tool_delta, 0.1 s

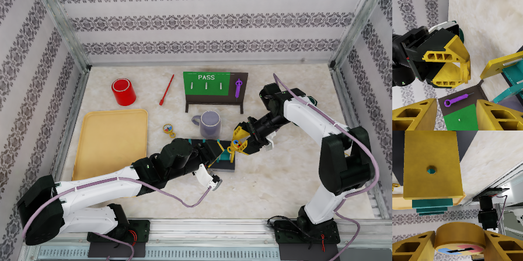R 111 811 430, -73 65 -23, 22 -10 -97, 40. L 41 766 379, 78 40 47, -40 91 -11, 34. Camera 963, -3 86 51, 100 3 0

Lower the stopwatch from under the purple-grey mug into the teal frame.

R486496495503494496488 L500500500500500500499
